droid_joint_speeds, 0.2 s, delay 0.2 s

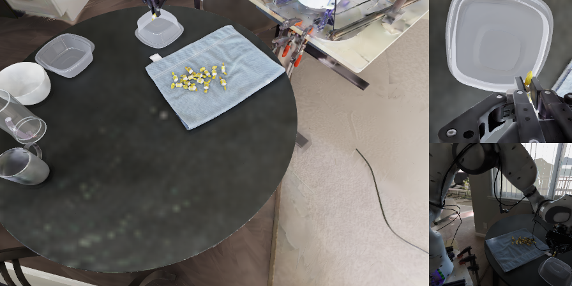R joints -33 36 7 -102 -5 137 -43, 584 -297 118, -1 0 -100, -34 94 0, 13. Camera 973 466 695, -30 -34 -89, -75 66 0

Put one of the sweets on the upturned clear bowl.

[-0.13, 0.05, -0.04, 0.04, 0.02, 0.01, -0.18, 0.99]
